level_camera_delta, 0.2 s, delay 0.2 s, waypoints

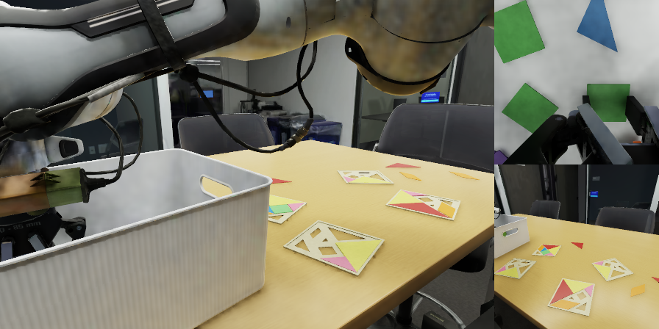R -282 258 328, 0 100 0, -87 0 -50, 41. Camera 273, 0 26 97, 100 2 0

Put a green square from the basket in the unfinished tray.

R499470501500500500460
